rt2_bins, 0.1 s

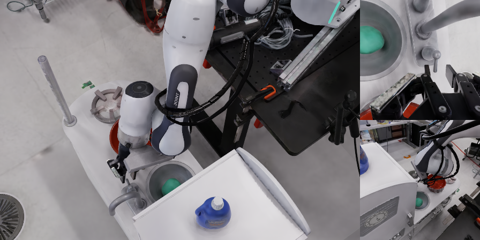R 685 61 79, 32 21 -93, 95 -8 30, 31. Camera 814 553 1381, -25 -39 -89, -84 54 0

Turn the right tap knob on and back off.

0 129 128 128 126 126 135 203
